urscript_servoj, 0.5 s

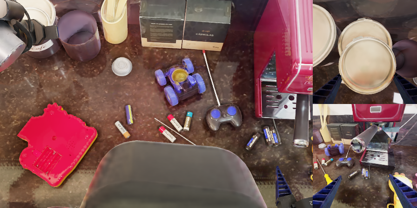R joints 66 -45 -12 -137 6 -17 -46, 238 -314 124, 92 27 -28, 28 -96 -1, 103. L joints -45 65 -24 -104 52 85 41, 502 325 138, 52 10 -85, 19 -98 0, 102. Camera 61 -13 931, 34 2 -94, 7 -100 0
servoj([1.1442, -0.7918, -0.2170, -2.3935, 0.1003, -0.2892, -0.7983]) # right
rq_move(0) # right
servoj([-0.7928, 1.1369, -0.4183, -1.8186, 0.9017, 1.4813, 0.7100]) # left
rq_move(4) # left

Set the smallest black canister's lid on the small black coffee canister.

servoj([-0.7759, 1.1329, -0.4242, -1.8104, 0.8891, 1.4603, 0.7145]) # left
rq_move(20) # left
